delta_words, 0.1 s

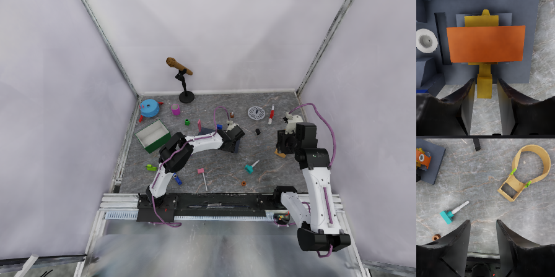R 300 734 381, -5 70 71, 100 0 8, 37. L 70 941 473, 13 86 49, 96 1 -29, 29. Camera 971, -4 87 50, 100 5 0

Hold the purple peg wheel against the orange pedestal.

R right 0 close 1 L left 2 near 1 tipleft 1 open 1
